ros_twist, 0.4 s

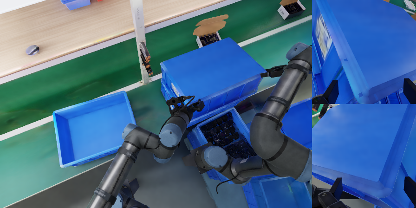R 290 -667 426, 42 65 -64, 28 -76 -59, 88. L 289 -254 426, 43 -63 -64, -27 -77 58, 88. Camera 91 20 1270, 29 -12 -95, -39 -92 0

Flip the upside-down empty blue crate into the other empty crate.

right_twist: {linear: {x: 0.049, y: 0.001, z: 0.077}, angular: {x: 0.00, y: -0.10, z: -0.01}}
right_gripper: {position: 0.088}
left_twist: {linear: {x: 0.047, y: 0.001, z: 0.077}, angular: {x: 0.01, y: -0.09, z: 0.01}}
left_gripper: {position: 0.088}
